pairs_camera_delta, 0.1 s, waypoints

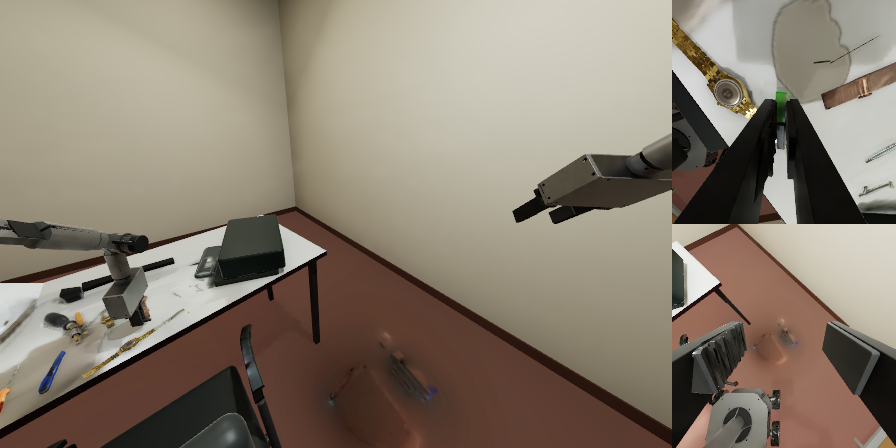R 440 -19 465, -4 40 92, 100 4 2, 72. L -656 319 712, -10 91 40, -37 -41 84, 8. Base. Camera 648, 0 -90 -44

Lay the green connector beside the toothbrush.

R: position x=+0 y=+1 z=+0 rotation rx=+0.1 ry=+0.0 rz=+0.0 grip=-1 | L: position x=-1 y=-26 z=-9 rotation rx=+0.1 ry=+0.5 rz=+0.0 grip=-8 | base forward=+0 left=+0 turn_left=+0.0
